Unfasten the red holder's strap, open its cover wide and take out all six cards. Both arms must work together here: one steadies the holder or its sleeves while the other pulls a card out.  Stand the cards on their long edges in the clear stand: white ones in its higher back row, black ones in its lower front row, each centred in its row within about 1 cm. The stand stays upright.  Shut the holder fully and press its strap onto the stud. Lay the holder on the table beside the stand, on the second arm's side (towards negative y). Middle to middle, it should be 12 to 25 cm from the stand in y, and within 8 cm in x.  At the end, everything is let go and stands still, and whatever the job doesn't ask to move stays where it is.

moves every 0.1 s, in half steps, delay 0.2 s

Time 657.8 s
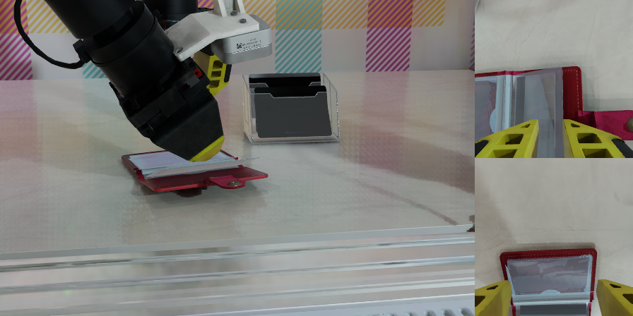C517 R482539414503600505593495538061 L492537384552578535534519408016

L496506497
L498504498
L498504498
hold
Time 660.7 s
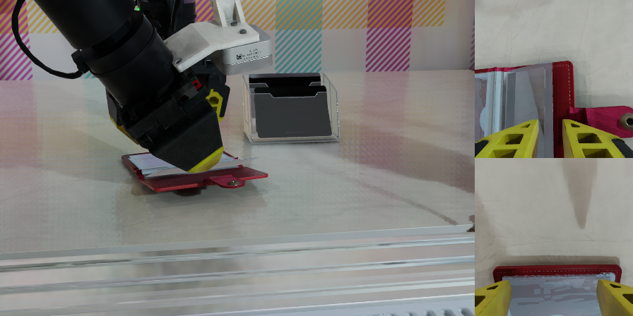C517 R481548412500600507592497540061 L492539382551579535533519408016

R511522495 L502506502
R508518497
R504514499
R502508500
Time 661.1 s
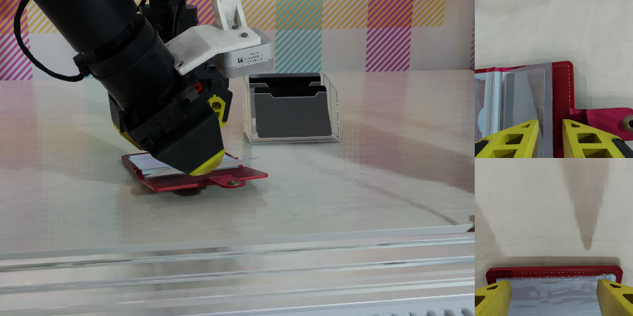C517 R482550411502600506592496540061 L492540383551579535534519408016

R502504500
R502504500
R502504500
R502504500
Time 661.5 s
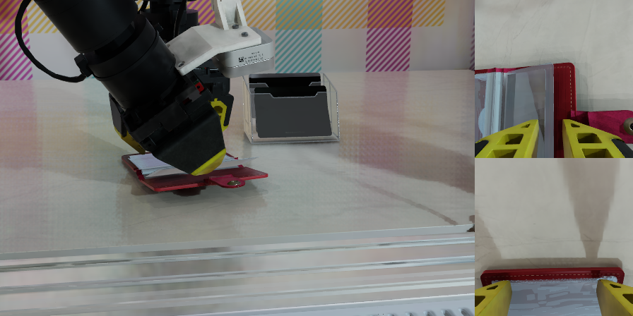C517 R482550411502600506592496540061 L492540383551579535534519408016

R502504500
R502504500
R500504498
R500504498
R500504498
R502504498
R500504498
R500504498
hold
R502504498 L497498506500498500506
R500506498 L494498513500498500506
R502506498 L494494515
R502506498 L494488517504500503500
R502506498 L496482516505502505500
R503506496 L498478516509502509500
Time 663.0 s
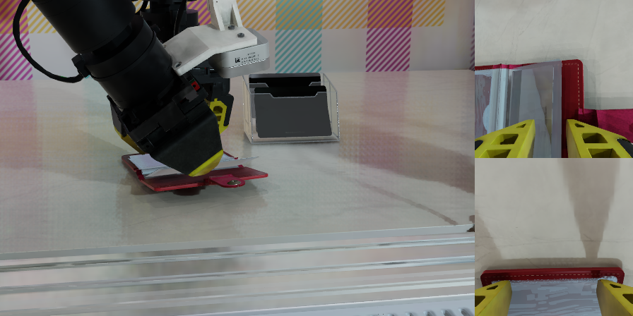C517 R482550411502600506592496540061 L491540384550579536536519409022

R503506496 L495474522512502512500
R502506498 L496468526518502515500
R502506498 L494466529522500517500
R502506498 L491466533526498518500
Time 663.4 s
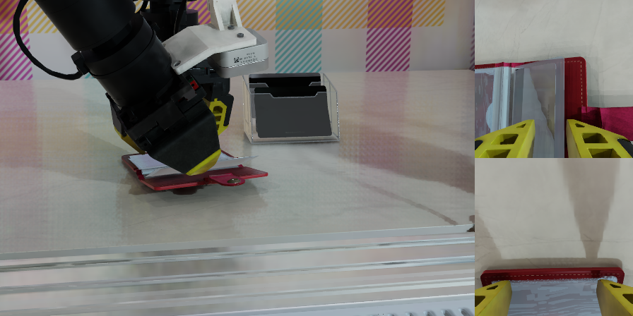C517 R482550411502600506592496540061 L490539384548580536535520408022

R502506498 L491466535528496518500
R502506498 L490468539530494518500
R503506496 L490468541531494521500
R503506496 L488470543535492521500
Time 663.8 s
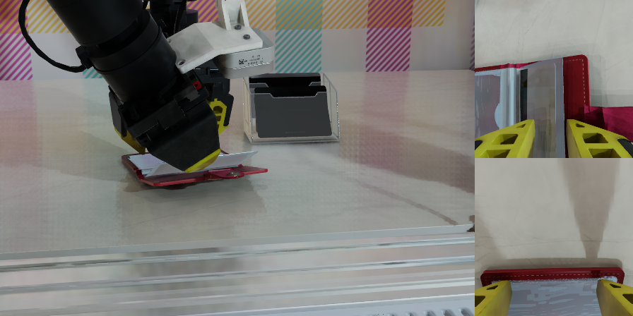C517 R482550411502600506592496540061 L490539385544580540532528410022

R503506496 L490474539533492521500
R502506498 L490478539533492521500
R502506498 L493478537530494518500
R502506498 L498476532529496512500
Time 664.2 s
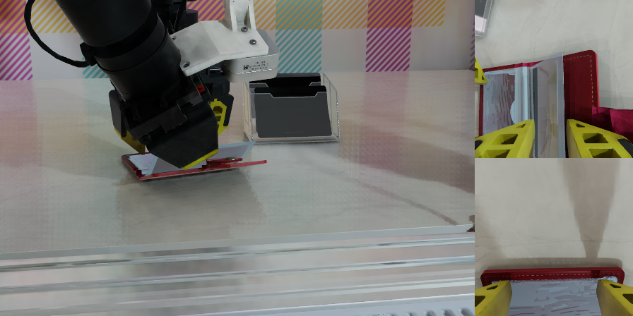C517 R482550411502600506592496540061 L489538387536579550531540414022

R502506498 L505474525521498507500
R502506498 L509478519516500504500
R502506498 L510482514510502501500
R502506498 L511484510508504501500
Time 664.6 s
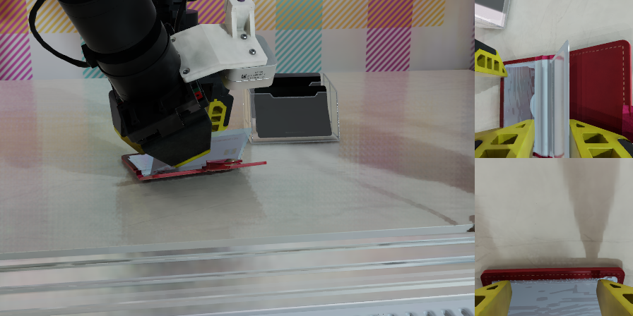C517 R482550411502600506592496540060 L487537390530576557532549419022

R502504498 L513482510508504499500
R502506498 L513482508506504499500
R502506498 L511484506
R502506498 L509488505
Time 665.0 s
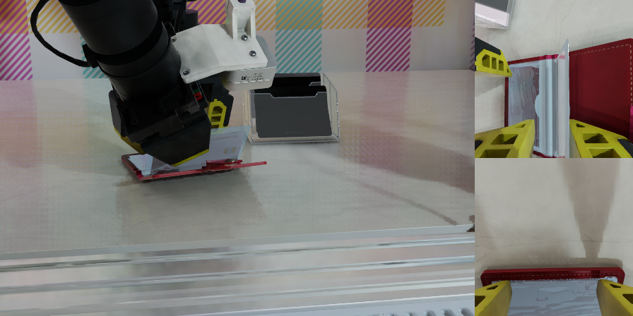C517 R482550411502600506592496540060 L487537390529575559530551420022

R502506498 L506492503
R502504498 L504496501
R502506498 L502496500
R502506498
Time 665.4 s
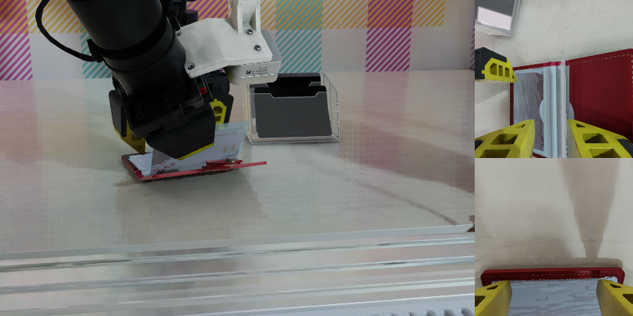C517 R482550411502600506592496540060 L489536391531574560530552420022

R502506498
R502506498
R503504496 L502500498501498504485
R503506496 L504502499501494506485
R502506498 L502502500505494509493
R502506498 L495502505509494509500
R502506498 L492498511513492508500
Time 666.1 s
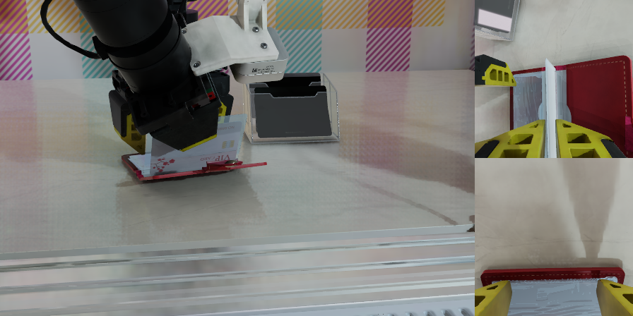C517 R482550411502600506592496540060 L490535390530575560528553420006

R502506498 L492498513517492508500
R502506498 L492498513523492509500
R502506498 L492498515527492510500
R502506498 L490500517531492510500
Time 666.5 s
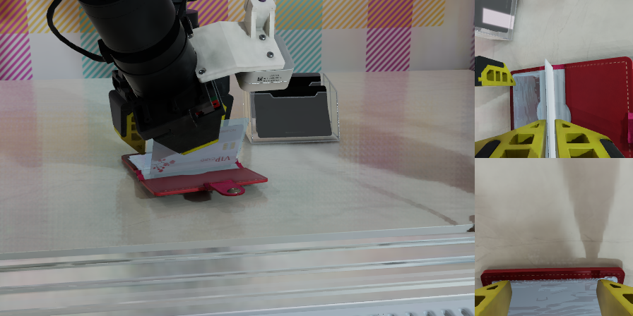C517 R482550411502600506592496540060 L490536389527573563526557422005

R502504498 L489500519535494509500
R502506498 L487500520535494509500
R502506498 L487500522533492509500
R502504498 L486498524531492508500
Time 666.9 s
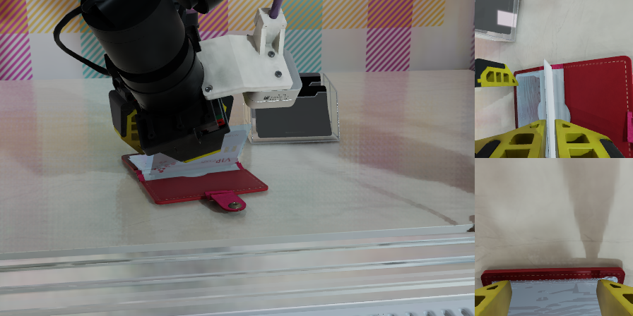C517 R482550411502600506592496540060 L491537388524567570522567429005

R502504498 L486498526531492508500
R502506498 L486496526527492506500
R502506498 L484496526523492505500
R502506498 L482494526520492503500
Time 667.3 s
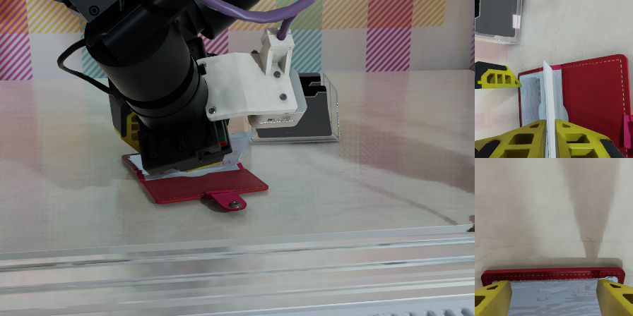C517 R482550411502600506592496540060 L491538387523561576519574435006

R503506496 L482492526516490502500
R503506496 L481492524514490502500
R503506496 L481492524514490502500
R503506496 L481492524514490502500
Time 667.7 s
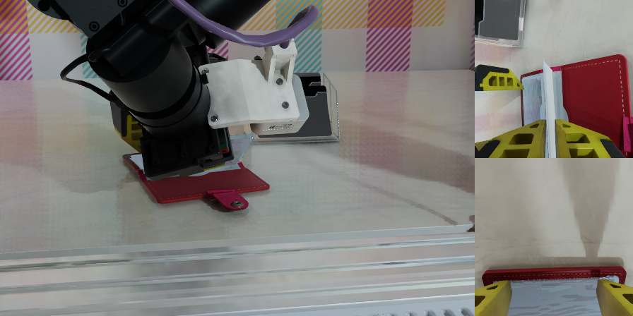C517 R482550411502600506592496540060 L492538388523559577518575437006

R503506496 L481492524514490502500
R503506496 L481492524514490502500
R503506496 L481492524514490502500
R503506496 L484492514506490501500
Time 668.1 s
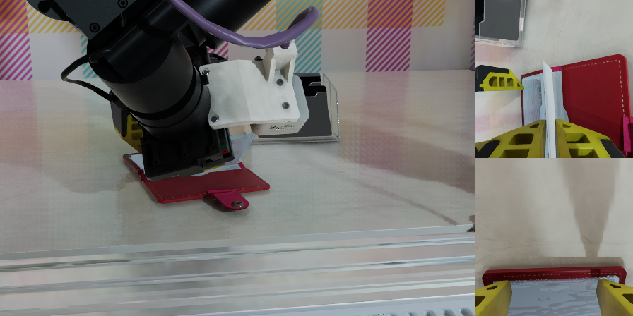C517 R482550412502600506592496539060 L492538388523559577518575437006

R503506496 L487492504500490498500
R503506496 L488490502497490495500
R503506496 L490488499491490495500
R503506496 L488486500489490494500
